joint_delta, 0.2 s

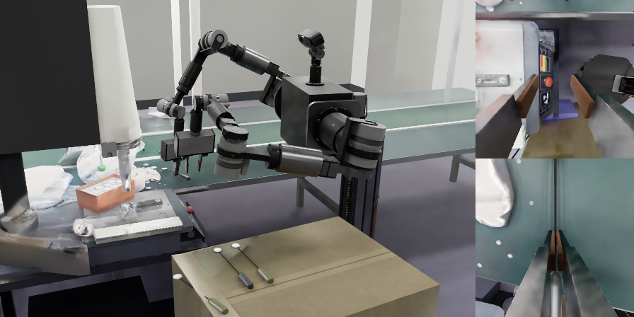R joints 26 97 -69 -80 141 41 111, 583 -335 28, 9 -14 -99, -91 -42 -2, 2. L joints -11 95 -1 -80 -100 74 -3, 542 -13 166, 4 -31 -95, -99 -13 0, 40. Torso joints 493. Base. Camera 748 1786 865, -19 -92 -34, -98 21 0

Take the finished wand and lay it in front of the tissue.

R515497419467527449435498 L500500500500500500500499 B500500500
